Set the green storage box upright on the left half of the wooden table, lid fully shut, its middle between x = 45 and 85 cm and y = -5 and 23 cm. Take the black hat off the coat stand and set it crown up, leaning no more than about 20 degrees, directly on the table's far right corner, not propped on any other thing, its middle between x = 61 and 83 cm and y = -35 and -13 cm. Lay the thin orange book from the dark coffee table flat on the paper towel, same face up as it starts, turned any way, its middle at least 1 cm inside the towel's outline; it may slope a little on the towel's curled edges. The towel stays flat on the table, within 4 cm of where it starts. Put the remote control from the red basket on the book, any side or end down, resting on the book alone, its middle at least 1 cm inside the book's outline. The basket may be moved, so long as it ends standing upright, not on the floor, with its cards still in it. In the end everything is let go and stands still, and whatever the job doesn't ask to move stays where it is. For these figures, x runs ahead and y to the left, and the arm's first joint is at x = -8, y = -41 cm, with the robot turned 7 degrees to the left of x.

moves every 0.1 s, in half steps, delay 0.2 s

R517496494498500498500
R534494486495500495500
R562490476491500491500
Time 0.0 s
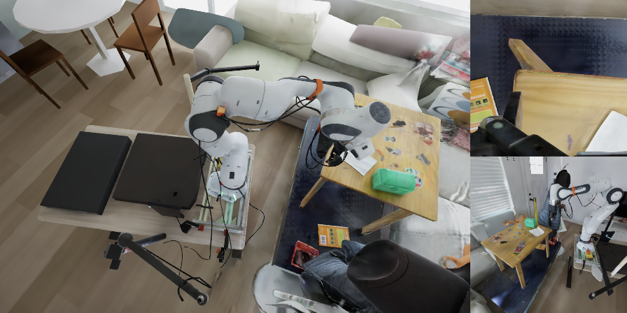C562 R598709367499598519528482594087e479634365

R583486467487500488500
R590484463485498488500
R596486460485498488500
R601486457485498488500
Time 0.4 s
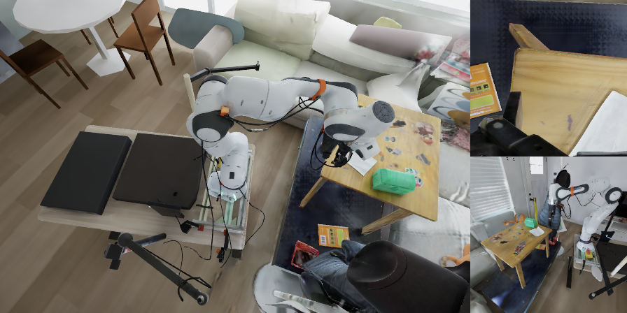C562 R604708365503599517527483595087e483634365

R605486455484498486500
R580488462487498490500
R582490462487498490500
R586490461487498490500
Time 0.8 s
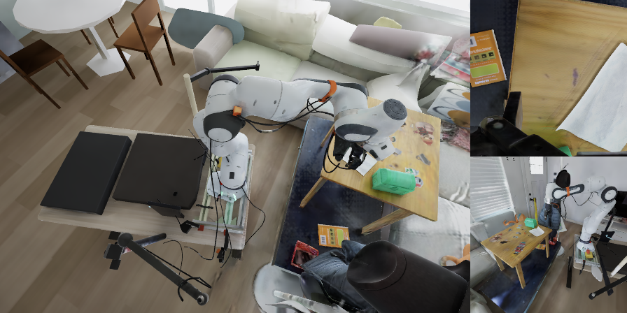C562 R617707361510599511526487596087e491632364

R597488456485498488500
R577490464487498490500
R582492462487498490500
R586494461485498490500
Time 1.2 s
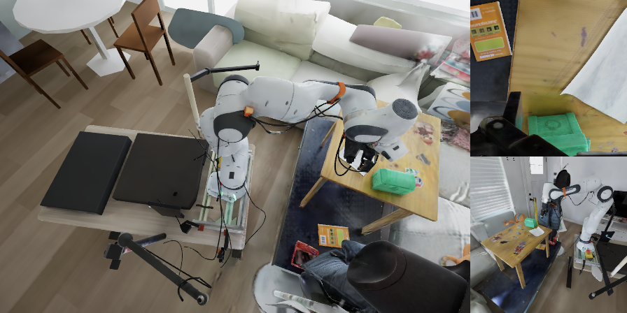C562 R628706357515599506525490596087e498632364

R597492456485498488500
R577494466489500490500
R575496466489500490500
R571496467489500492500
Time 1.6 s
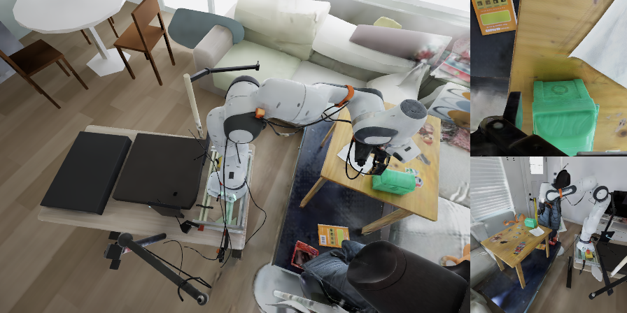C562 R639705352520598502524494597087e505632363

R569494469489500492500
R562494472491500493500
R556494475491502493500
R543494479493502495500
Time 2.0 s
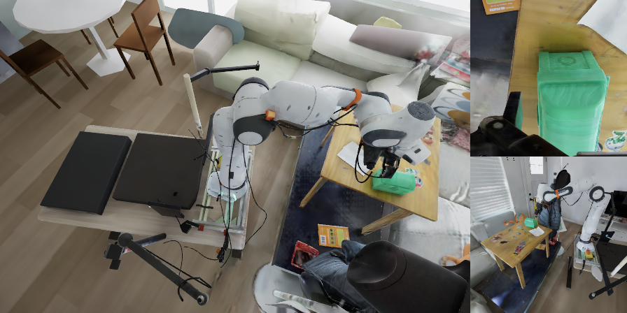C562 R647706349524597498523496597087e512633362

R537494481493502495500
R533492482495502495500
R533492482495502495500
R531494482495502495500
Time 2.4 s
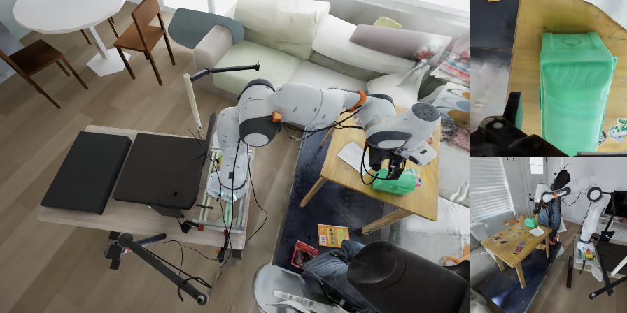C562 R652706347526597496523498597087e516634361

R531494482495502495500
R530496484495502495500
R524494485494502497500
R520494487494502497500
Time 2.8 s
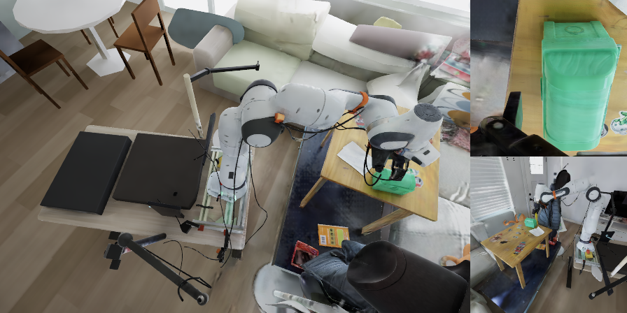C562 R655706346527596496523498597087e518634361

R516494488
R511494489
R511492491
R511492491
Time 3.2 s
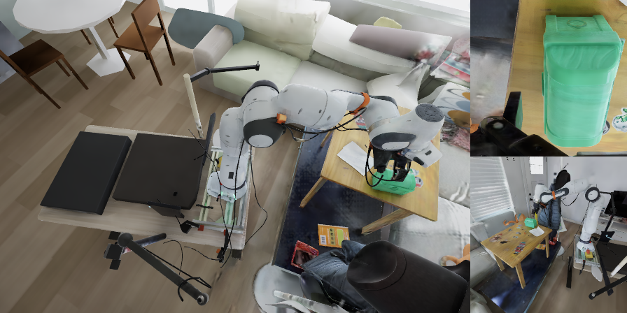C562 R657706346527596495522499597087e519635361

R509494493
R507498495
R504500497
hold
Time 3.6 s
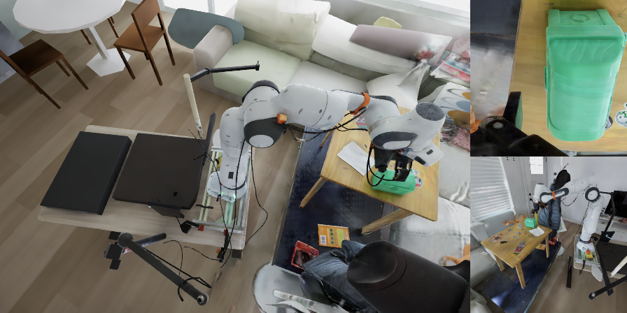C562 R658705345528596493523500597087e519635361

hold
hold
hold
hold
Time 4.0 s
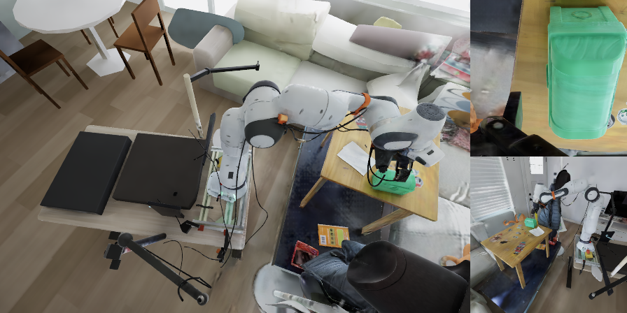C562 R658705344528596493523500597087e520635361

R512510502
R524520503
R542536506
R556548505502498500500
R558558504
R556560501
R546560500
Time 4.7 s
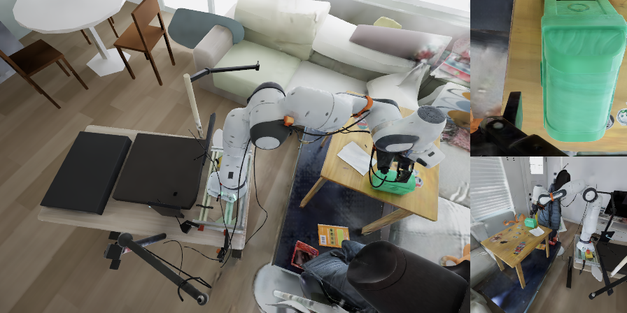C562 R663710345529596493523500597087e525637360

R538558501
R528552500
R520546501
R516536500
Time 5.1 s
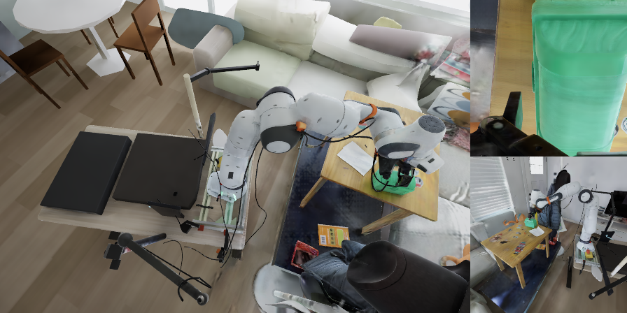C562 R669720345528596494523499597087e532640359

R512528500
R510524499
R508522499
R508524499
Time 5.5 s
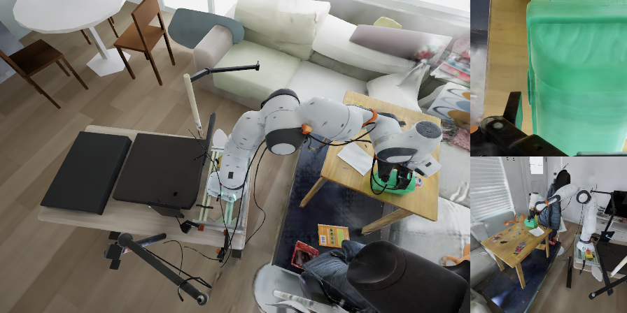C562 R672726345528596494523499597087e536641358

R508526499
R506518499
R504518499
R504516499
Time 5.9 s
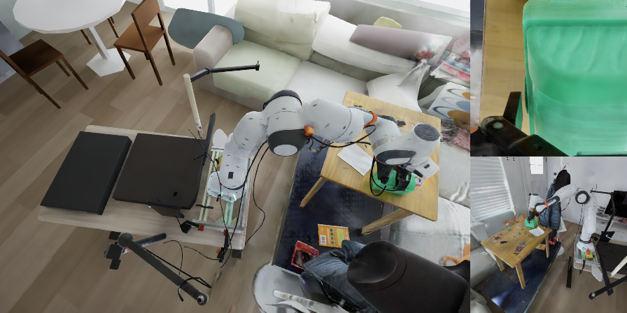C562 R673729345528596494523499597087e538642358

R504514499
R504516499
R504518497
R504518497
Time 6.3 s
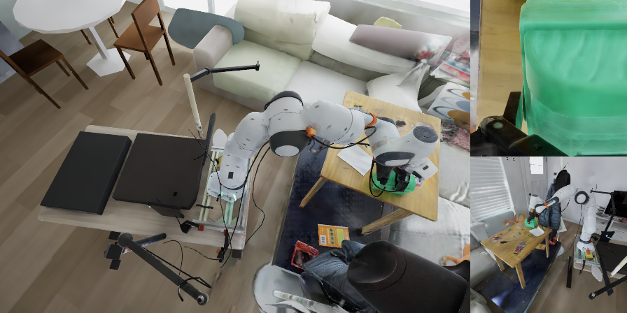C562 R674732345528596494523499597087e539643358

R502512498
R500506498
R498504498498500500460
R498504498498500500460
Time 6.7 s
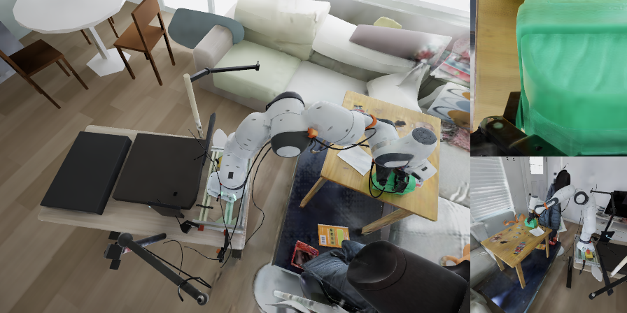C562 R675734345528596494522499597087e540644358

R498504498498500500460
R498504500500500502460
R498504500500500502460
R498504500500500502460
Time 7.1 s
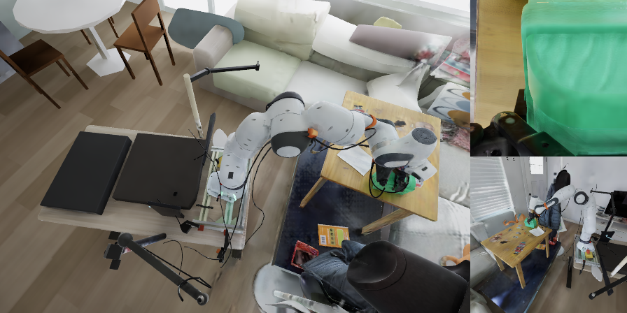C562 R675734344529596494522499597077e540644358

R498504500
R498504500
R498504500
R498504500
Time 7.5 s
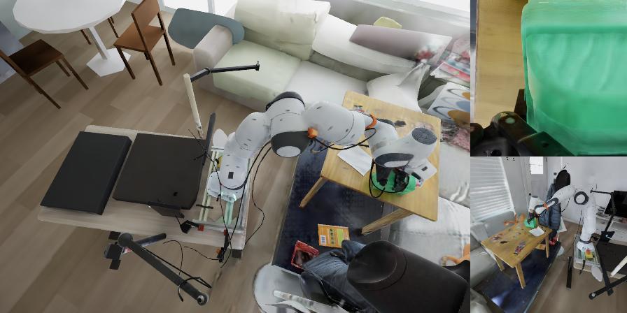C562 R675734344529596494522500597077e540644358

R498504500
R498504500
R498504500
R498504500
R498504500
R498504500
R498504500
R498504500
R498504500
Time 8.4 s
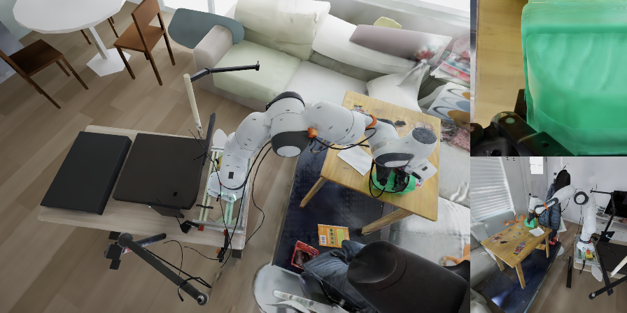C562 R675734344528596494522500597077e540644358

R498504500
R498504500
R498504500
R498504500
R498486500
R498468500
R502436512500498500490
R510406528
R523400555501496494490
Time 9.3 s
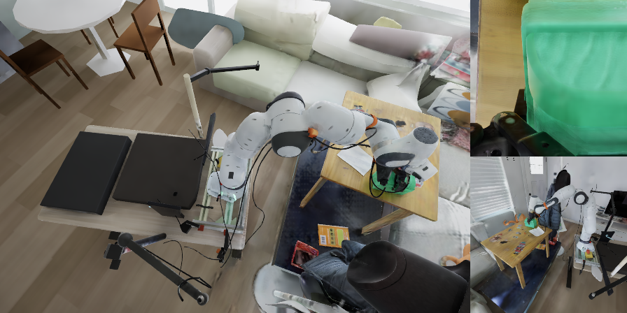C562 R674733344527596494523500597077e540644358

R532408581499494494490
R531426589501496494490
R534446595501496494490
R540458592499496494490
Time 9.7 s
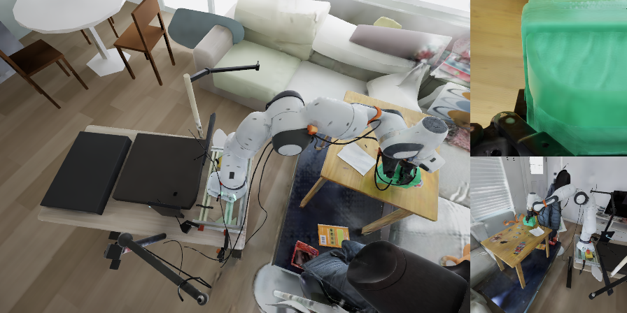C562 R676725351526596494521500598077e541644360

R544468593499496494490
R536470565499496494490
R537468568499496494490
R539466570499496494490
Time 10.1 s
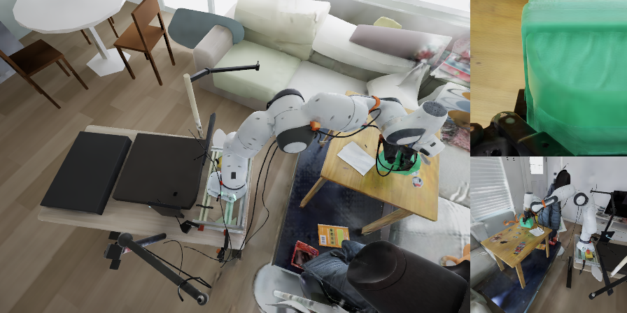C562 R680723365526596495519500598077e543646363

R541462584499496494490
R535464567501498494490
R537464571501498492490
R539464574501498492490
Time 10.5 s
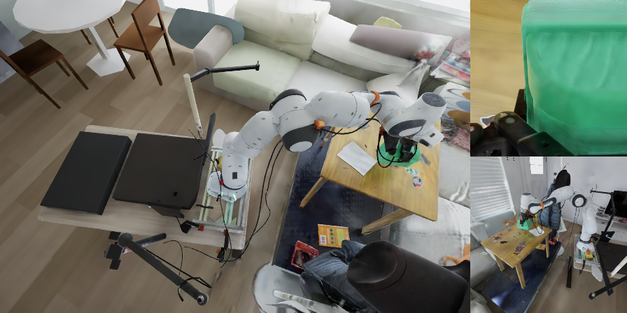C562 R684723375526597495517501599077e547649365

R543462584501496494490
R535462567501496494490
R539464572501496494490
R541464574501498492490
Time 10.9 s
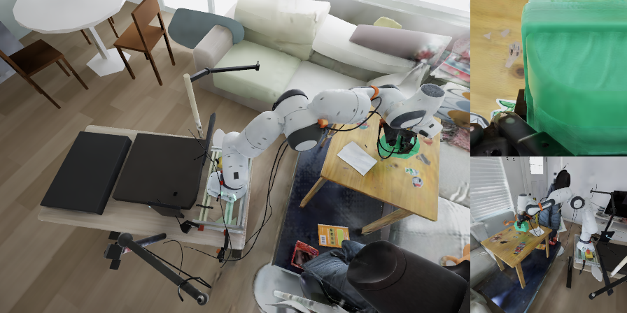C562 R687723385526597496515501599077e551652368

R545462587501496492490
R537462569501498492490
R539462574501498494490
R542462576501498494490
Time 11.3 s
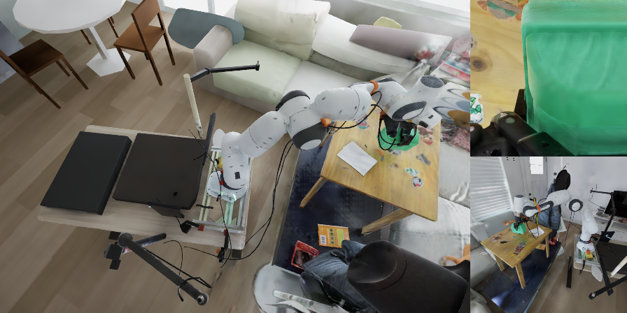C562 R691723396526597496513501599077e556657372

R547460587501496492490
R541462568503496492490
R541478568503498492490
R540490562503498492490
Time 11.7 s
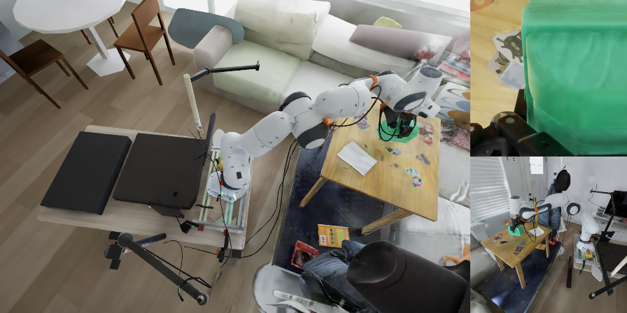C562 R694723407525597495512502599077e561664377

R539490556503498492490
R533500543503498492490
R527502528503500492490
R522502515503500492490
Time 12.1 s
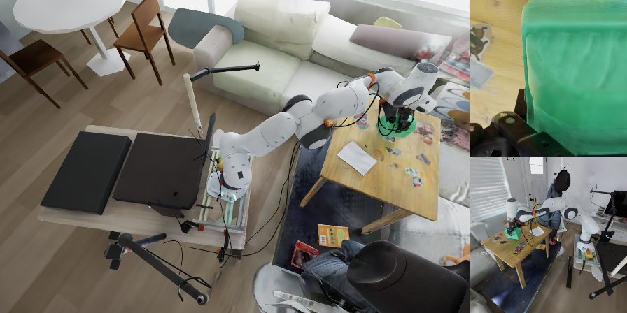C562 R697727416525597496510502599077e566672381

R519486509503500490490
R519480507504500488490
R517478506504500488490
R515480506503500490490
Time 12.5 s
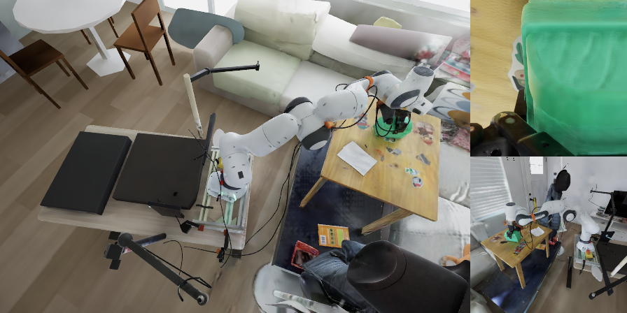C562 R698733418524597495510502599077e568677383

R511484506503500490490
R512488504503500492490
R510490503503500492490
R510494503503500492490
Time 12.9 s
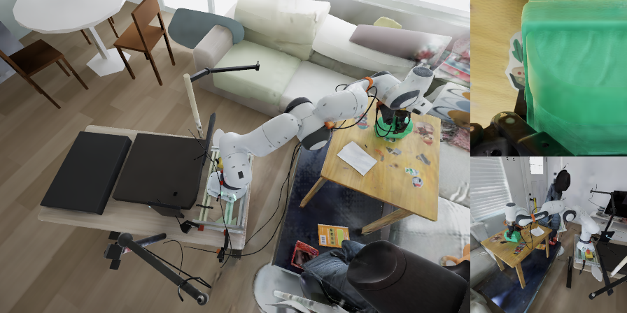C562 R699734418525597496510502599077e568677383

R510500503503500492490
R510500503503500492490
R508500503503500492490
R508500503503500492490
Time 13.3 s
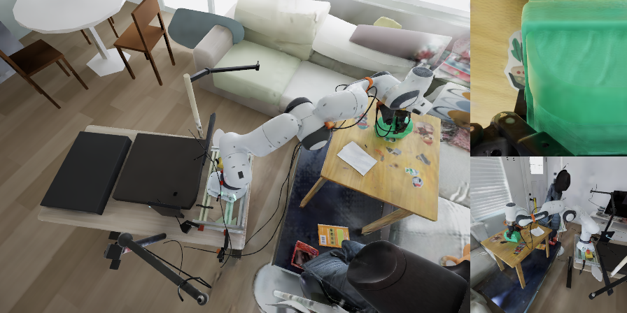C562 R699734418526597496510502599077e568677383

R506500503503500494490
R504500501503500494490
hold
hold
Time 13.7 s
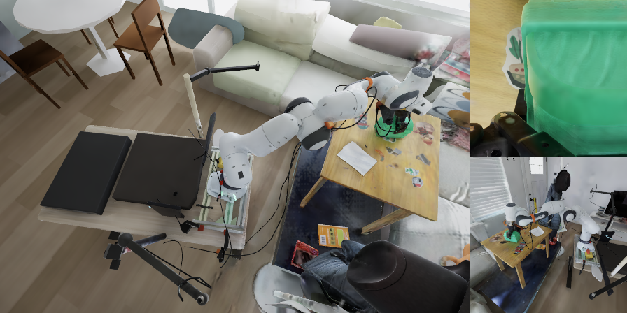C562 R700734418527596496510501599077e568677383

hold
hold
R496492499502500498514
R492484499502500498511
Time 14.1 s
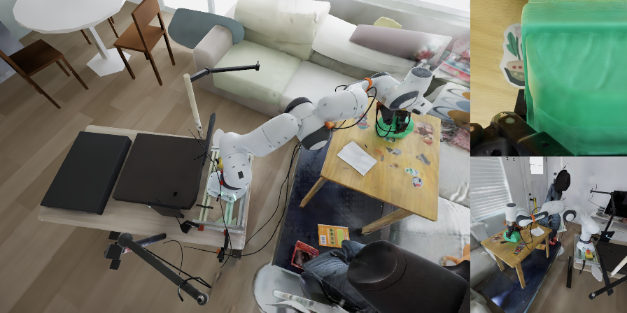C562 R701734419528596496510501599077e568677383

R488472500502500498511
R486458500502500498506
R480442499
R476428501
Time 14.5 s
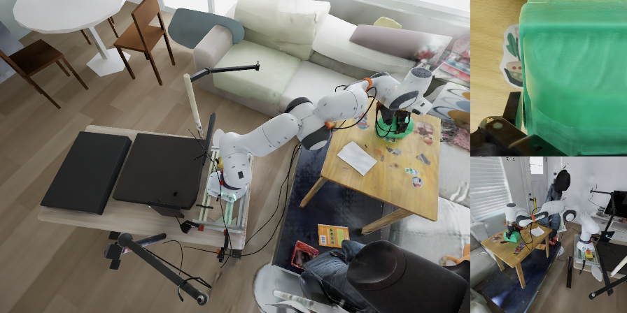C562 R701734419528596496510501599088e568676383

R466404501
R457384502
R447366487500506498483
R443356470498514498483
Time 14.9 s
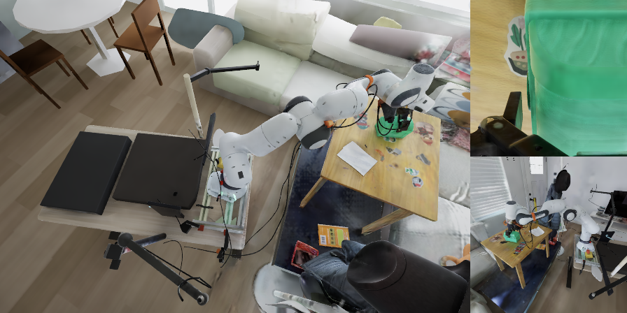C562 R700728418529596496510501599087e567674383

R437358439495524495462
R435364411491534495473
R429372394491538493475
R426378387491540493481
